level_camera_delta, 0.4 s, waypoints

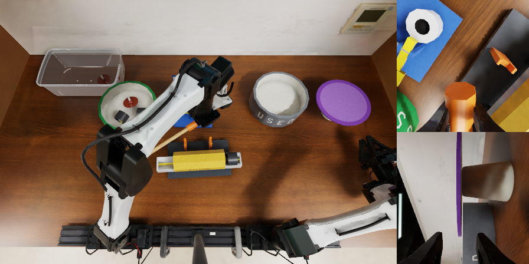R 584 699 262, -26 0 97, -1 100 0, 30. L 7 626 309, -2 100 7, 57 6 -82, 19. Camera 785, 0 92 39, 100 0 0

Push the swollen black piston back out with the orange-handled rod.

R500500500500500500501 L580531472499554496487
